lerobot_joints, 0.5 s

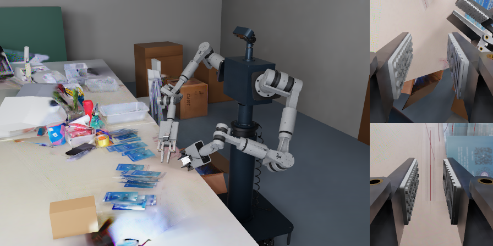R joints -38 106 59 -67 32 61 -4, 496 184 78, 33 58 -74, 87 -49 0, 20. L joints 65 70 -92 -91 -84 79 -44, 447 303 112, 16 -80 -58, 25 -54 81, 29. Camera 939 1676 838, -32 -88 -34, -94 34 0
{"right_j1.pos": -37.7, "right_j2.pos": 105.8, "right_j3.pos": 59.5, "right_j4.pos": -67.0, "right_j5.pos": 31.6, "right_j6.pos": 60.8, "right_j7.pos": -4.3, "right_grip.pos": 25, "left_j1.pos": 65.1, "left_j2.pos": 70.0, "left_j3.pos": -92.0, "left_j4.pos": -91.4, "left_j5.pos": -84.0, "left_j6.pos": 79.4, "left_j7.pos": -44.2, "left_grip.pos": 36}

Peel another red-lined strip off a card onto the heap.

{"right_j1.pos": -33.5, "right_j2.pos": 109.5, "right_j3.pos": 53.7, "right_j4.pos": -56.2, "right_j5.pos": 26.4, "right_j6.pos": 52.5, "right_j7.pos": -0.5, "right_grip.pos": 27, "left_j1.pos": 65.1, "left_j2.pos": 70.0, "left_j3.pos": -92.0, "left_j4.pos": -91.4, "left_j5.pos": -84.0, "left_j6.pos": 79.4, "left_j7.pos": -44.2, "left_grip.pos": 37}
